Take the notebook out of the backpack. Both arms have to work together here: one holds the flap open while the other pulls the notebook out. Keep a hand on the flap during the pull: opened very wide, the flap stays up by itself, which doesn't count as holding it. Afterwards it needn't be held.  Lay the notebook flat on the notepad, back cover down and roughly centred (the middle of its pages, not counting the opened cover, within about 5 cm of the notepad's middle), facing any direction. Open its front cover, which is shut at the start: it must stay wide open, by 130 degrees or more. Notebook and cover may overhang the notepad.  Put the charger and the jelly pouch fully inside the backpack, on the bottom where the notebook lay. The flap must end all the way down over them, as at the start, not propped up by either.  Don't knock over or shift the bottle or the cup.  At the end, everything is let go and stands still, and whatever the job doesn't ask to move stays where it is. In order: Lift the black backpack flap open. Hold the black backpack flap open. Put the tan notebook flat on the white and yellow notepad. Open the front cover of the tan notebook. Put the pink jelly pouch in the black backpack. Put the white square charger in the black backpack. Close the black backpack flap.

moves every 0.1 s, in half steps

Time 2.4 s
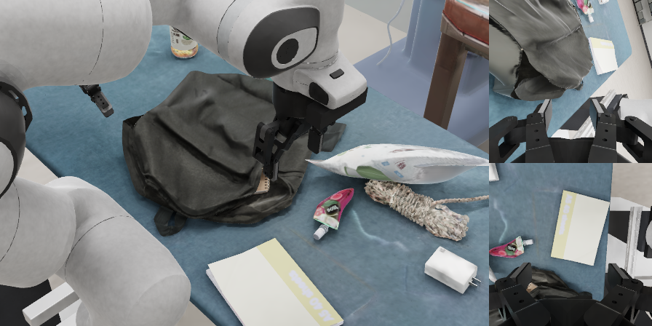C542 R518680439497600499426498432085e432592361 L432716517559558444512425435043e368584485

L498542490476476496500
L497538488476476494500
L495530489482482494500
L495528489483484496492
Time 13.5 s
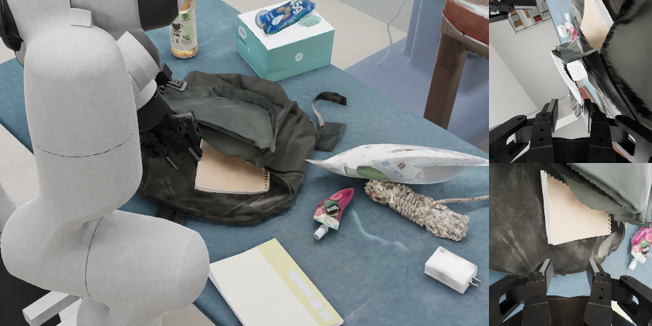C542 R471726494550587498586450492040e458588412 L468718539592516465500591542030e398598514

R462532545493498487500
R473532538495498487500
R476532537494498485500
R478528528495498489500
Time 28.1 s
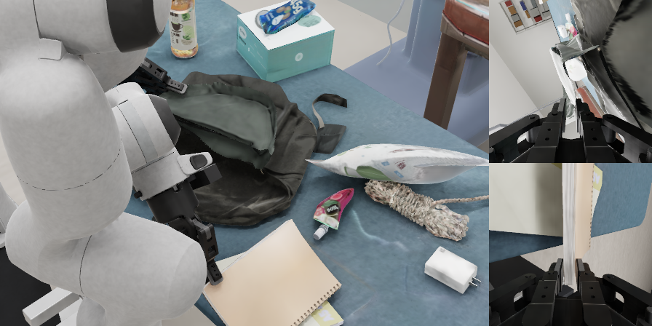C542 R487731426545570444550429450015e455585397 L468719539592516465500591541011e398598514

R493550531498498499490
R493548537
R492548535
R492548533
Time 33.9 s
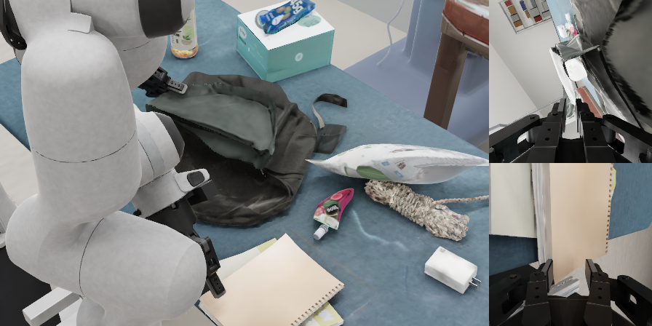C542 R487739426547570446548429449036e460587408 L468719538592516465500591541011e398598514

R559420481504514522500
R577404478507516529500
R596398473511518536500
R605400467515520542500
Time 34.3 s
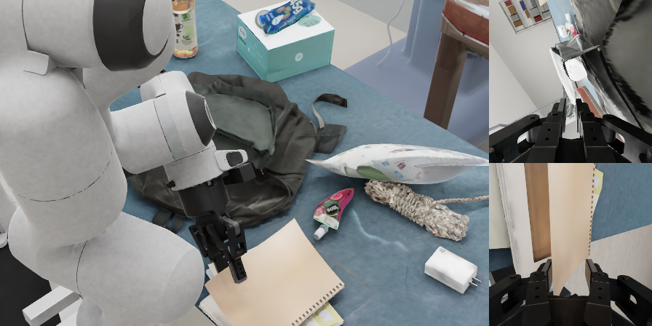C542 R497727425529578445556439443036e456584389 L468719538592516465500591541011e398598514

R602418463515518542500
R594434463513516542500
R574454473508514533500
R574466473508510531500
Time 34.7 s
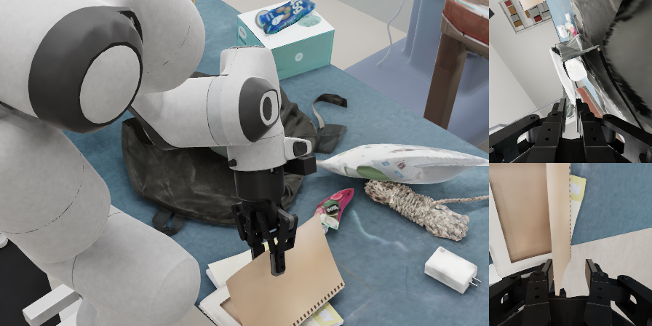C542 R510717422508587452562458434036e453584376 L468719538592516465500591541011e398598514

R578474474510508530500
R573478471509508529500
R582486465511506528500
R589492461513504528500
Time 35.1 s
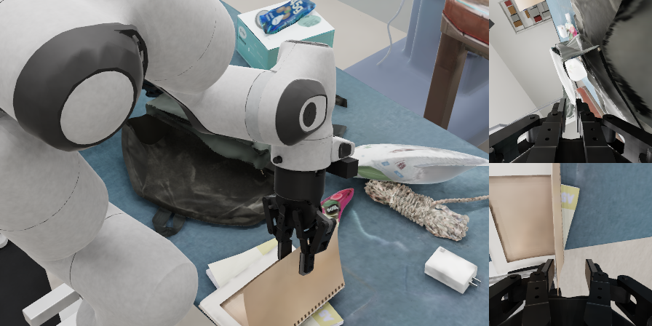C542 R521713419495592461566473430036e455585375 L468718538592516465500591541011e398598514

R587500461515504527500
R593514460515504527500
R599526458518504529500
R595534461517502525500
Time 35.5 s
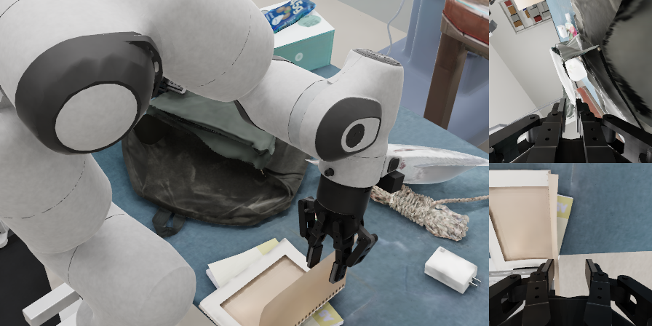C542 R531712415482595473569493428036e460584377 L468718538592516465500591541011e398598514

R597548461517502527500
R595560459517502527500
R587562461515502525500
R591568462512502522500
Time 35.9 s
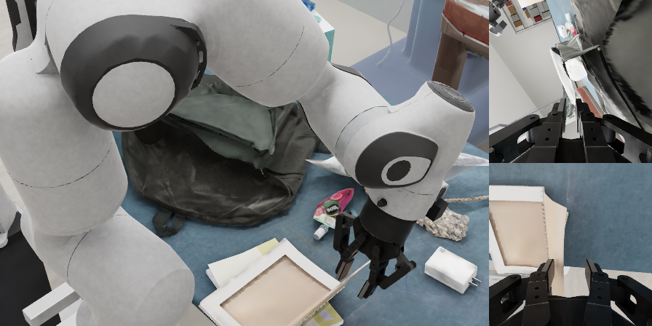C542 R542717412470595488568512428036e471585385 L468718538592516465500591541011e398598514

R596570463511500520500
R583562468508500516500
R590546479502502500500
R596528490496504485500
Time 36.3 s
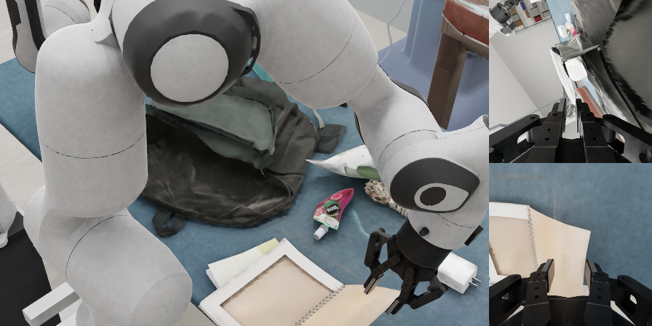C542 R554723411466594495568520429036e483588395 L468718538592516465500591541011e398598514

R575516493496504483500
R541512523502498483508
R510514547506494484508
R495518553507492486508
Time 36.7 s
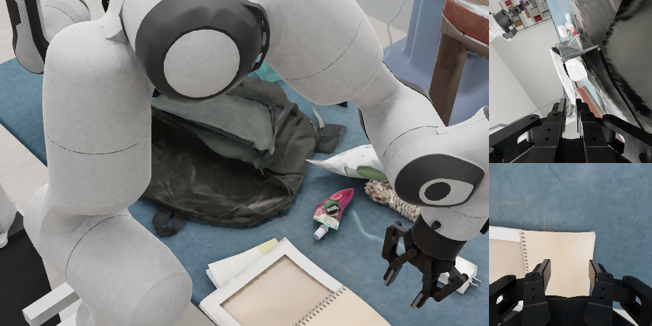C542 R562724416476597496571515431044e484589397 L468718538592516465500591541011e398598514

R475520562509488485508
R461518566511488485508
R454514570513488484508
R461508547510492489500
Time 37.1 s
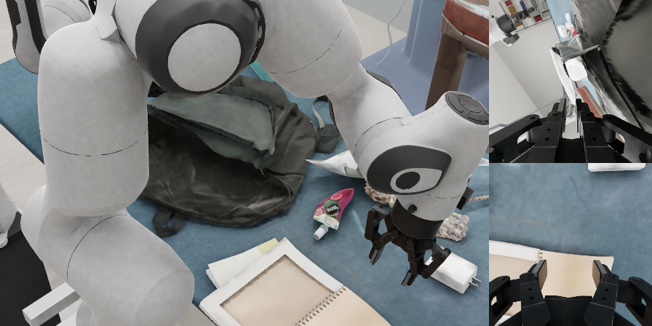C542 R558726429484599500577513437052e482589398 L468718539592516465500591541011e398598514

R461508547511492487508
R462508553511492487508
R459510564513490484508
R463510549510492489500
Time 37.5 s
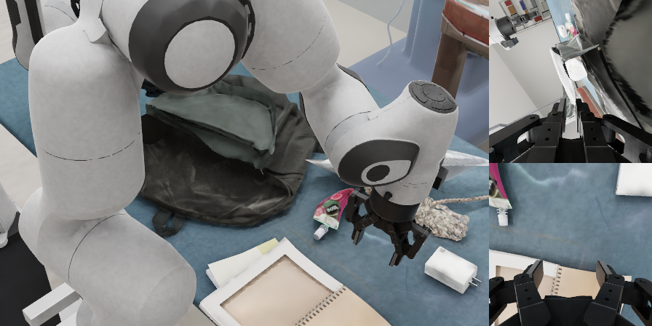C542 R553727440491599506581511442060e479588398 L468718539592516465500591541011e398598514

R462512551510490489508
R464512553511490487508
R463514563513488484508
R466512546510490489500
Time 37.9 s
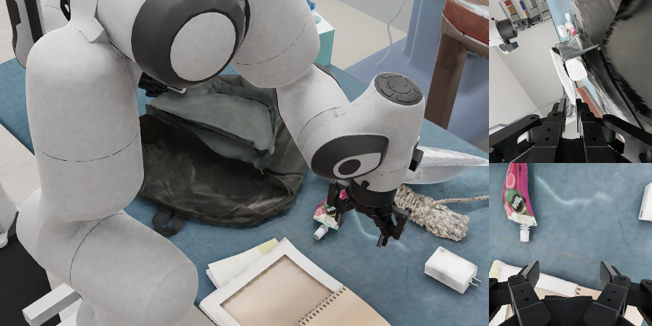C542 R549728451497599512584509447068e477588400 L468718539592516465500591541011e398598514

R465512548510490489509
R466512552511488487509
R467512558511488485508
R471514547507490488500
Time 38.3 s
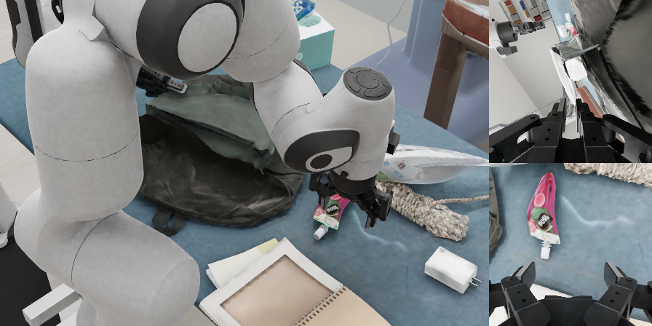C542 R544728461503598518588506453077e475588402 L468718539592516465500591541011e398598514

R473516540506492490508
R479518532504492491508
R486520526504494491508
R489524521502494491500
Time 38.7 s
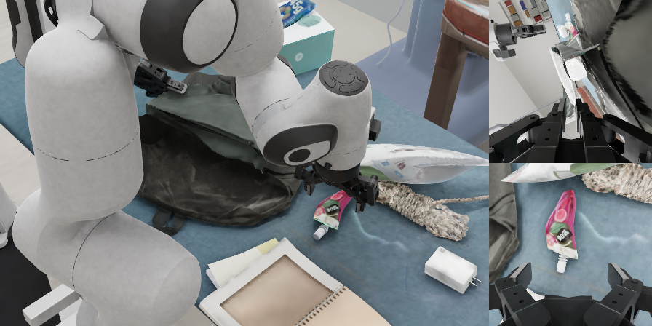C542 R540727468507597523590504456085e474588403 L468718539592516465500591541011e398598514

R492526517500496494500
R495528512499496494500
R498528509
R500526508497498497500
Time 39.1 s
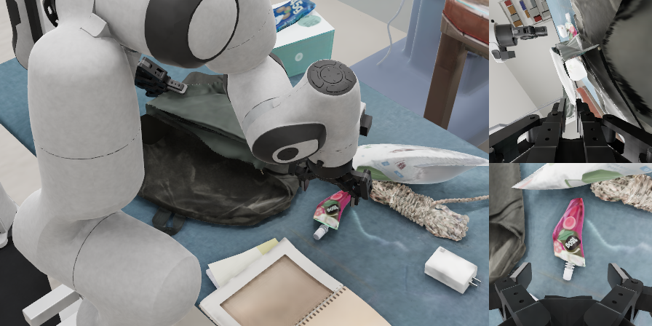C542 R538728472509596525591503458085e474588405 L468718539592516465500591541011e398598514

R500526508499498496500
R501524510
R502524508499498496500
R505524503
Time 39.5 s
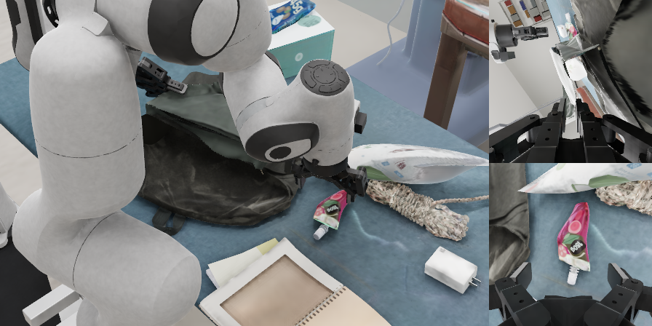C542 R537728474510596527591502459085e473588406 L468718539592516465500591541011e398598514

R508524498
R511524495
R511524493
R511522495
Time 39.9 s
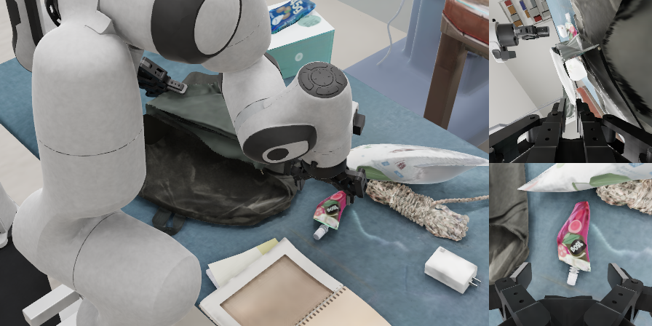C542 R537730473510596526592501460085e474589407 L468718539592516465500591541011e398598514

R510516498
R509508502
R505500503
R502496501
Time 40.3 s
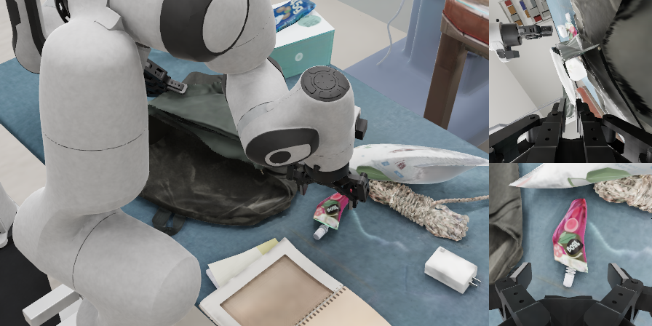C542 R538732473511596525591500459085e476590410 L468718539592516465500591541011e398598514

R498494500
R498494499
R496494499
R498494499
R498494499
R498494499
R498494499
R498494499
R500518506
R503540514
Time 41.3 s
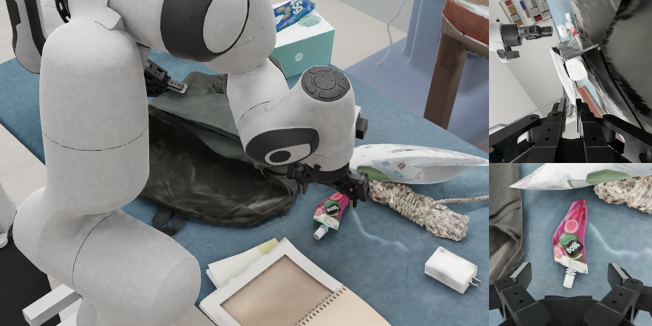C542 R538732474511596525591501459085e476590410 L468718539592516465500591541011e398598514

R509560520
R516574523498502499500
R520576522
R520574520
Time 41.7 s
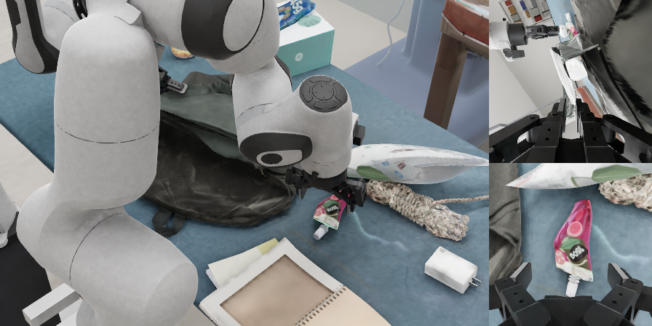C542 R538738476511596526591501459085e480593415 L468718539592516465500591541011e398598514

R517564518
R517554516
R516544514
R513538511
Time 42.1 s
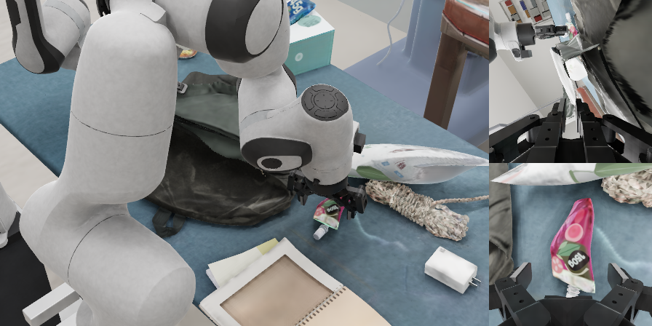C542 R539743478510596526591501459085e485597419 L468718539592516465500591541011e398598514

R511536510
R511536510
R511538510
R510534508
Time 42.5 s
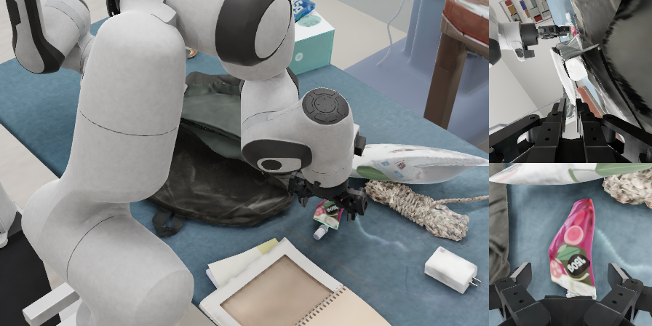C542 R539746478510596526591501459085e487598421 L468718539592516465500591541011e398598514

R510530506
R507526504
R507522504
R507520504
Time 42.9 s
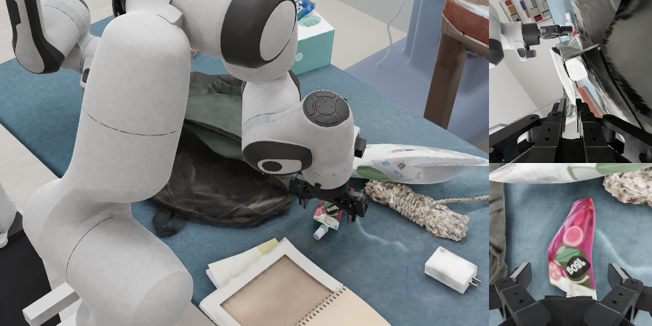C542 R540747479510596526591501459085e488599421 L468718539592516465500591541011e398598514

R507518504
R505518503
R504514501
R502508501
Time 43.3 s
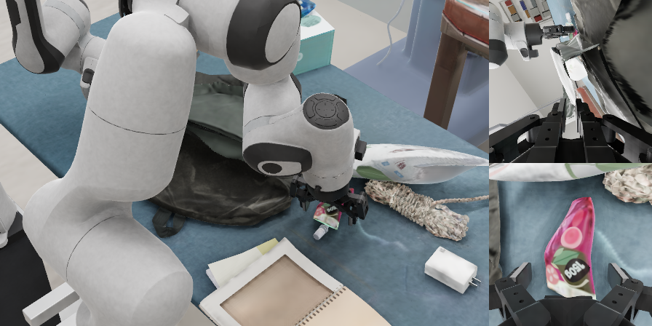C542 R540749479511596525591500459085e490601423 L468718539592516465500591541011e398598514

hold
hold
R500494500
R498494499
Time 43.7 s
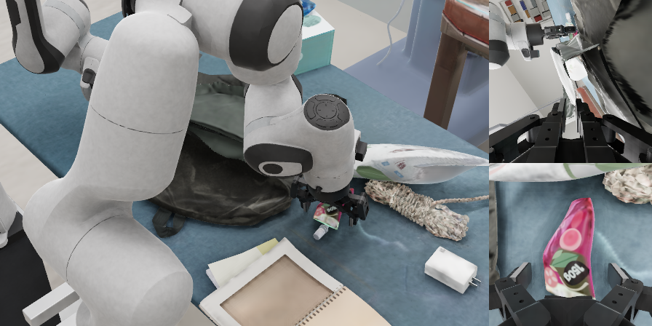C542 R541750479511596525591500459085e490601423 L468718539592516465500591541011e398598514

R498494499
R498494499
R498494499
R498496499
R498496499
R498496499
R498496499500500500460
R498496499500500500460
R498496499500500500460
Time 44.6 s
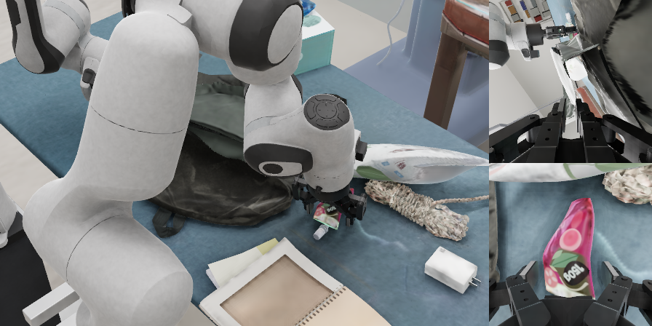C542 R541750479511596525591500459064e490601423 L468718539592516465500591541011e398598514

R497496497500500500460
R497496497500500500460
R495500495499500502460
R495500497499500502460
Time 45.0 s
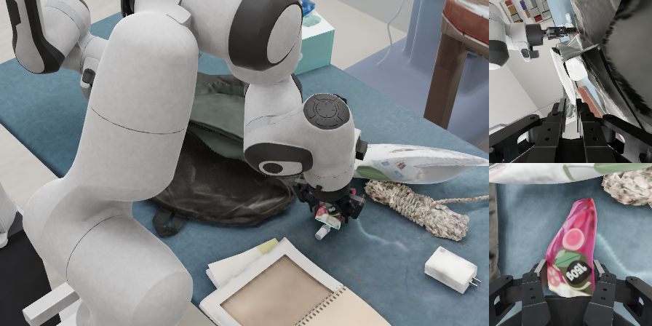C542 R541749480511596525591500459048e490601423 L468718539592516465500591541011e398598514

R495500497499500502460
R495500497
R495500497
R498500499
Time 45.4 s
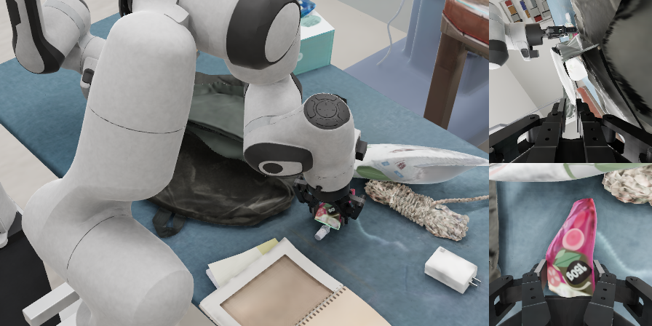C542 R541749479511596525591500459048e489601423 L468718539592516465500591541011e398598514

hold
R485464500495502503490
R473428499491504504490
R465388499489504505490
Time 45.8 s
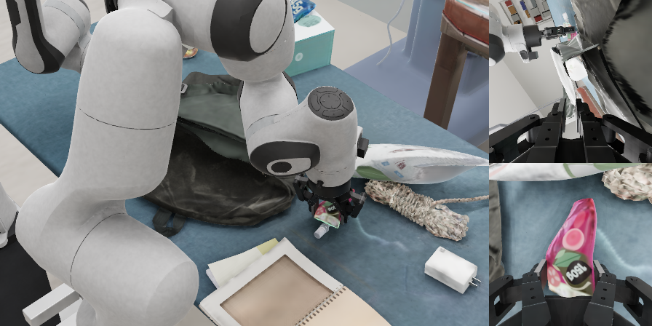C542 R540746478509598520591501458048e484598422 L468718539592516465500591541011e398598514

R457358501492504502490
R459340502
R467334498
R463348493
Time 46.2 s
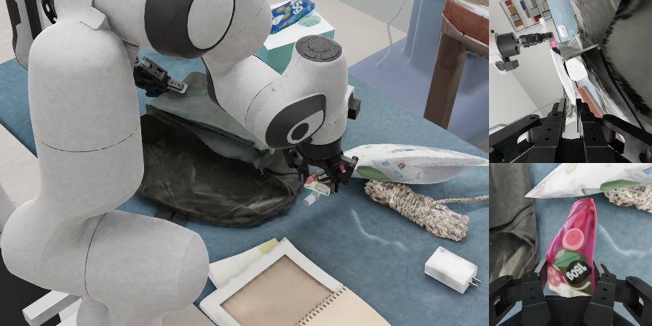C542 R534725479508599515590500457048e472588406 L468718539592516465500591541011e398598514

R457362493504502501490
R437404496
R423440497502502500490
R415470499500502498490
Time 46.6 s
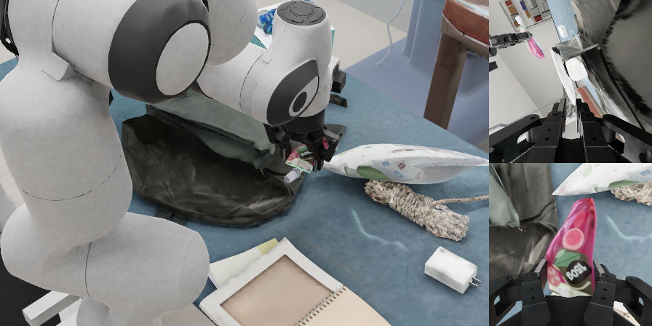C542 R525712477506599516589502455048e467584388 L468718539592516465500591541011e398598514

R413486498498502499490
R415490499498502499490
R418486501498502499490
R447482503
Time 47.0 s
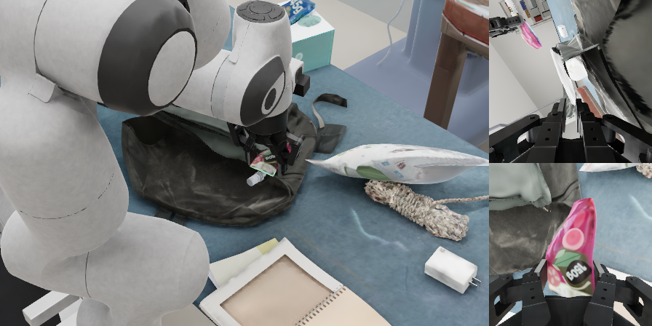C542 R508713475504599512588502453048e463584382 L468718539592516465500591541011e398598514

R447488503
R443496504501502496490
R437502504
R442526507501500498490
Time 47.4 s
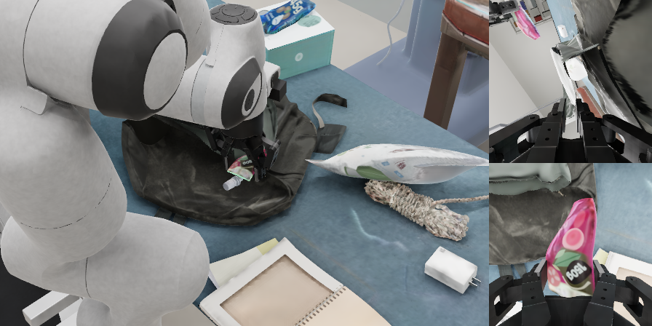C542 R498715473504600509588501452048e461584379 L468718539592516465500591541011e398598514

R451546511
R463560516503500497490
R463572526
R459580535
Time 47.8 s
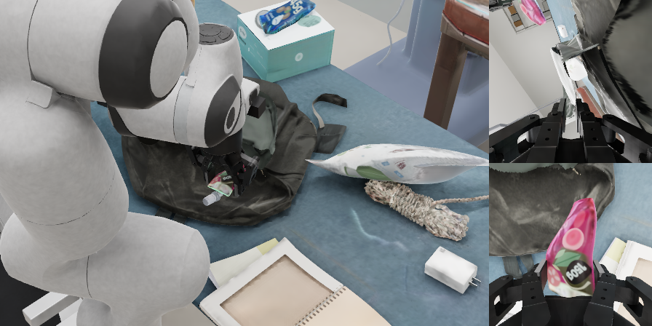C542 R490722471503600509587501451048e461584382 L468718539592516465500591541011e398598514

R461578543
R452568556505500495490
R443558566507500494490
R442546571509498494490
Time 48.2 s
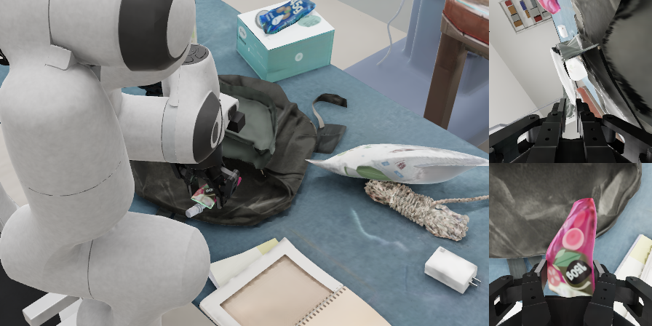C542 R481731473506599509587500450048e462585394 L468718539592516465500591541011e398598514

R435536577511498495490
R433530583511498495490
R432528588512498497490
R431532594512498497490
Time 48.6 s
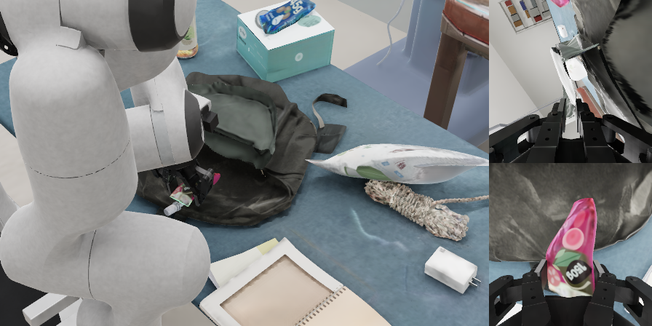C542 R471735479509599513587498450048e461586402 L468718539592516465500591541011e398598514

R433538600512496499490
R456546600512496499490
R478552599512496499490
R500554595512498499490
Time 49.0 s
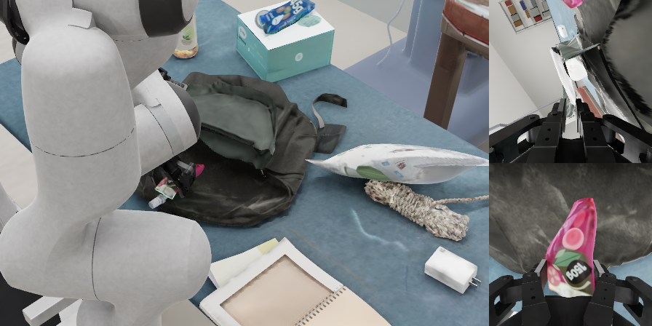C542 R464738487511598517587499451048e461588411 L468718539592516465500591541011e398598514

R509554593512498499490
R514544594508498500490
R516534593506496500490
R518524593506496500490
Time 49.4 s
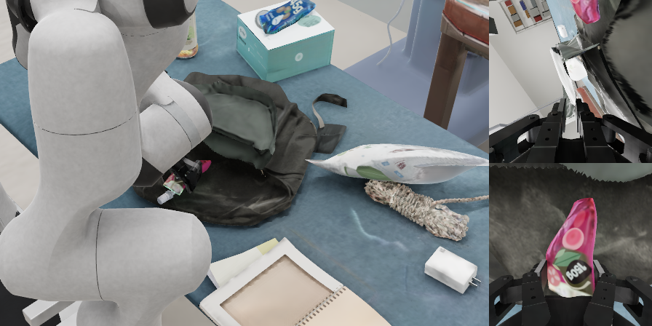C542 R468743496514597520587498450048e461593422 L468718539592516465500591541011e398598514

R518518586507496502490
R514516571505496503490
R513518565505494503490
R509518560503494503490
